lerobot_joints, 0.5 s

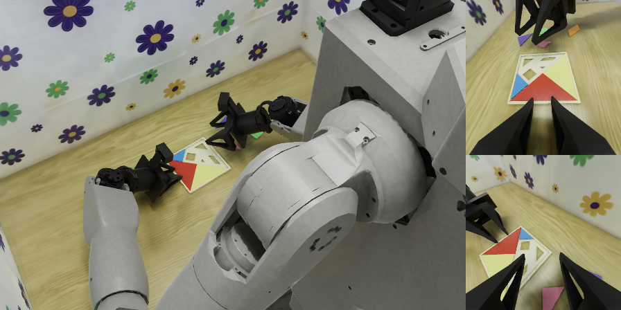R joints 6 -9 24 102 5 -30 28, 499 56 56, 55 67 -49, 75 -66 -6, 59. L joints -2 40 -19 -91 4 -3 63, 460 192 17, 11 -82 -56, -99 -7 -8, 30. Camera -206 431 1068, 50 -31 -81, -53 -85 0
{"right_j1.pos": 6.4, "right_j2.pos": -9.4, "right_j3.pos": 23.9, "right_j4.pos": 101.5, "right_j5.pos": 4.6, "right_j6.pos": -30.2, "right_j7.pos": 27.6, "right_grip.pos": 65, "left_j1.pos": -2.0, "left_j2.pos": 40.1, "left_j3.pos": -19.1, "left_j4.pos": -91.1, "left_j5.pos": 3.8, "left_j6.pos": -3.5, "left_j7.pos": 63.4, "left_grip.pos": 33}

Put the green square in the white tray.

{"right_j1.pos": 14.9, "right_j2.pos": -9.3, "right_j3.pos": 19.2, "right_j4.pos": 108.0, "right_j5.pos": -5.6, "right_j6.pos": -36.7, "right_j7.pos": 3.4, "right_grip.pos": 66, "left_j1.pos": -2.2, "left_j2.pos": 40.1, "left_j3.pos": -19.1, "left_j4.pos": -91.2, "left_j5.pos": 3.8, "left_j6.pos": -2.9, "left_j7.pos": 63.2, "left_grip.pos": 34}
